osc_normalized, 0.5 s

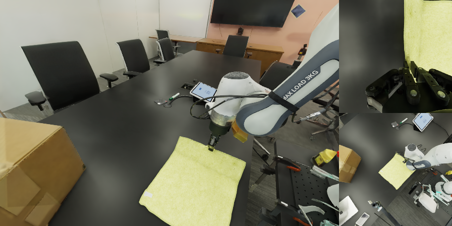R 495 57 87, 1 0 -100, 0 100 0, 9. Camera 447 515 579, 42 -69 -59, -84 -54 3

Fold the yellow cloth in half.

[-0.001, 0.429, 0.195, 0.000, 0.000, 0.000, 1.00]
